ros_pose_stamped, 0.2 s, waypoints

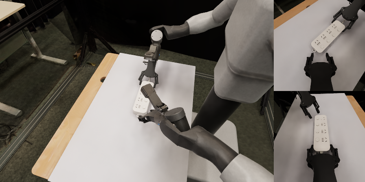R 351 -51 41, -1 76 -64, 100 2 0, 72. L 309 140 54, 46 -45 -76, -70 -72 0, 56. Camera 244 521 693, 18 -61 -77, -96 -28 0
right_pose: {position: {x: 0.3509, y: -0.0514, z: 0.0406}, orientation: {x: -0.636, y: -0.646, z: -0.296, w: 0.301}}
right_gripper: {position: 0.0716}
left_pose: {position: {x: 0.3093, y: 0.1404, z: 0.0539}, orientation: {x: 0.870, y: -0.352, z: 0.320, w: 0.132}}
left_gripper: {position: 0.0556}

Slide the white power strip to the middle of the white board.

right_pose: {position: {x: 0.3511, y: -0.0517, z: 0.0408}, orientation: {x: -0.636, y: -0.646, z: -0.296, w: 0.300}}
right_gripper: {position: 0.0724}
left_pose: {position: {x: 0.3135, y: 0.1365, z: 0.0480}, orientation: {x: 0.870, y: -0.352, z: 0.319, w: 0.132}}
left_gripper: {position: 0.0570}
